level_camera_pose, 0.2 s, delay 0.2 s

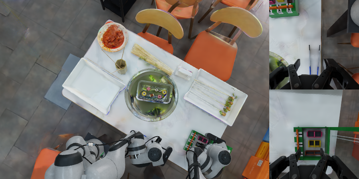R 448 1366 -199, 1 100 1, 89 -1 -45, 65. L 127 1352 -195, 10 99 -3, -51 2 -86, 76. Camera 1475, 0 99 14, 100 0 0
R612842200501600501589499455065 L532838201510599497449502414076

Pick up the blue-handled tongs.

R612842200501600501589500454065 L532851200499600499447499415076
